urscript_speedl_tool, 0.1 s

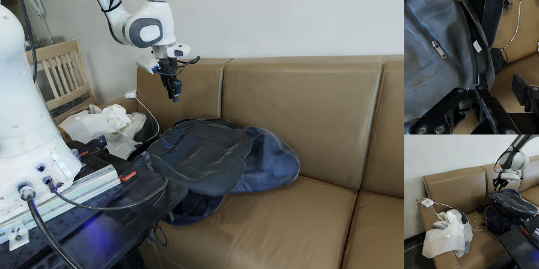R -171 316 942, -9 99 12, -52 -15 84, 38. Camera 673, -8 47 88, 99 17 0

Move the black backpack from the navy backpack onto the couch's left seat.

speedl(in_tool([-0.002, 0.004, 0.079, 0.00, 0.00, 0.00]), a=5)
rq_move(145)
